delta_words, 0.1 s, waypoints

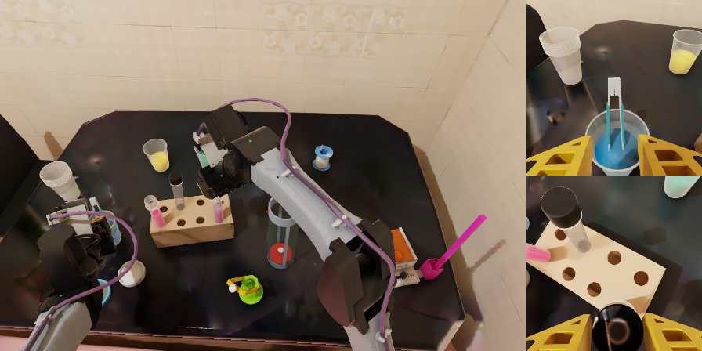R -108 589 467, -43 83 35, 77 13 63, 30. L -387 642 396, -31 33 89, 94 0 33, 26. Camera 788, 0 77 64, 100 0 0

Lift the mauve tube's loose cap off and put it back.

R tipaway 0 close 30 L right 3 up 5 near 9 tipaway 0 open 1
